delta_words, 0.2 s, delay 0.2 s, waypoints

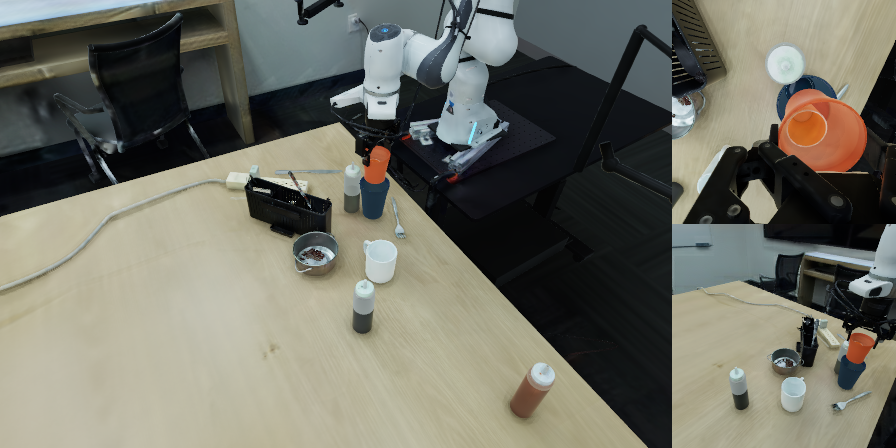R 110 758 1021, 0 100 0, 75 0 67, 76. Camera 964, 0 70 71, 100 0 0

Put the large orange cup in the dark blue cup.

R down 45 tipaway 0 close 40
